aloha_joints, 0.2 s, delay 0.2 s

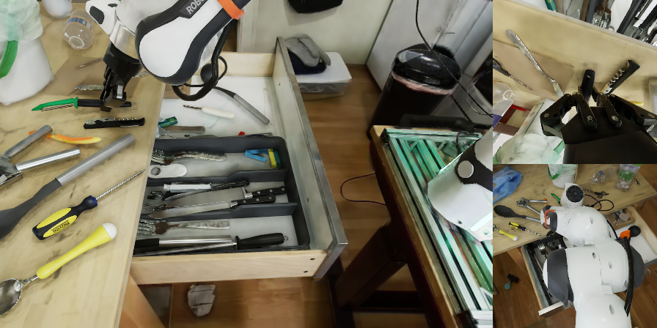R joints -20 44 9 -95 5 170 -39, 795 -163 242, 54 -2 -84, -27 94 -19, 25. Camera 501 367 666, -4 -65 -76, -100 -1 6
[-0.350, 0.762, 0.160, -1.652, 0.079, 2.962, -0.675, 0.30]

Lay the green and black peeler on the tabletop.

[-0.360, 0.771, 0.166, -1.651, 0.079, 2.968, -0.684, 0.48]
